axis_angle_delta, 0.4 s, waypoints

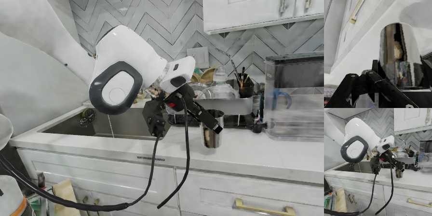R 523 -217 107, 62 -25 -75, 38 93 0, 68. Camera 181 -490 323, 52 78 -33, 80 -59 -12

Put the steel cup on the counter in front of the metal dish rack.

position: -4.9 17.0 0.5; rotation: -0.01 -0.02 1.00 16.6; gripper: 2.8
